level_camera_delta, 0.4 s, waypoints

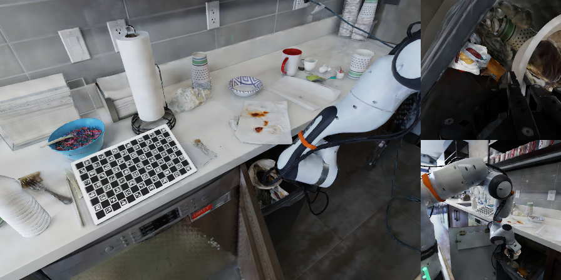R 267 796 658, -24 93 29, -89 -33 31, 8. Camera 525, -3 65 76, 100 5 0

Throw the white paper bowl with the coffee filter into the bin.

R496516524507499499492
